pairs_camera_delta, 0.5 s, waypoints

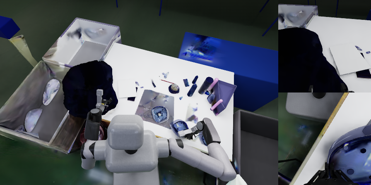R 387 369 1271, -23 55 81, -23 -84 50, 3. L -285 55 1306, 7 -40 91, 100 8 -4, 70. Camera 1335, 0 -50 -87

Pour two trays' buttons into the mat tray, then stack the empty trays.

R: position x=-68 y=-15 z=+6 rotation rx=-0.3 ry=+3.4 rz=+12.1 grip=-3
